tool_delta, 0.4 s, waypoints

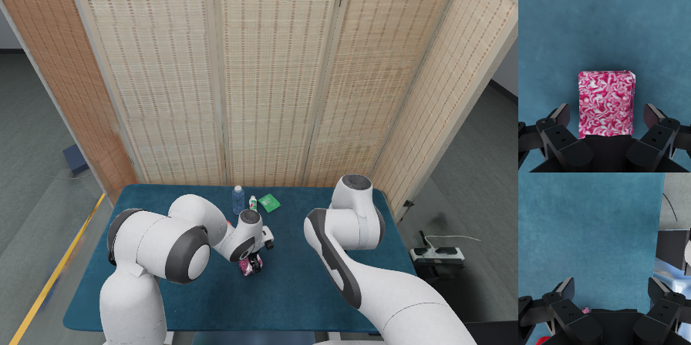R 257 797 444, 3 100 0, 2 0 -100, 85. L -13 1070 530, 0 100 0, 43 0 -90, 85. Camera 1100, 2 71 71, 100 -2 0

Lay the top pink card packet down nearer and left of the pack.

L501499498500500500500
